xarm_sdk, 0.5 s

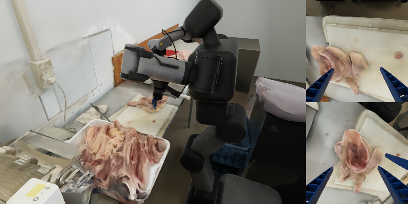R 335 -118 110, -10 21 -97, -44 87 24, 100. L 274 5 87, 12 -25 -96, -7 96 -26, 101. Camera -89 910 677, 34 -78 -52, -92 -40 0
right.set_servo_cartesian([335.1, -117.9, 110.2, 166.3, 0.2, -153.0])
right.set_gripper_position(840)
left.set_servo_cartesian([273.6, 4.8, 86.7, -165.1, 5.8, -174.1])
left.set_gripper_position(850)

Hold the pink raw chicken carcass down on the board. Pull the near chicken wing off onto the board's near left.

right.set_servo_cartesian([335.5, -117.7, 105.1, 166.3, 0.3, -152.9])
right.set_gripper_position(850)
left.set_servo_cartesian([271.5, 1.0, 81.4, -165.0, 5.6, -174.3])
left.set_gripper_position(516)
